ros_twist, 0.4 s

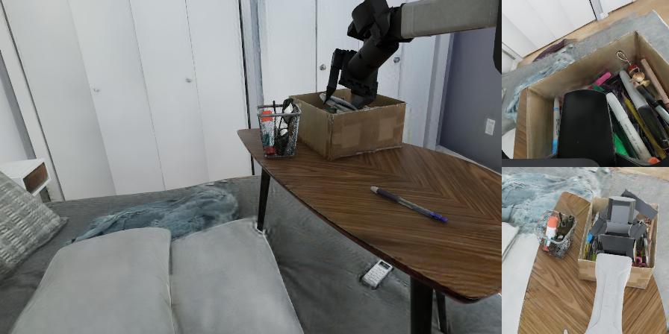R 664 24 104, 79 1 -61, -28 -88 -37, 62. Camera -58 474 304, 88 -26 -39, -31 -95 -6

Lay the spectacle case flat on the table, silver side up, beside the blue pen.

twist: {linear: {x: -0.001, y: 0.001, z: 0.017}, angular: {x: 0.00, y: -0.02, z: 0.00}}
gripper: {position: 0.051}
